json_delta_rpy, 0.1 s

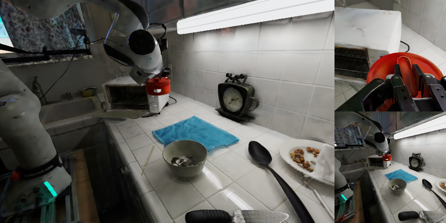R 529 10 252, 50 75 -44, 83 -56 -2, 23. Camera 168 -686 395, 46 80 -38, 85 -53 -8

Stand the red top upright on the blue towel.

{"arm": {"position": {"x": 2.7, "y": -7.9, "z": -7.6}, "rotation": {"roll": -0.1, "pitch": 0.1, "yaw": -1.0}, "grip": 0.00}}
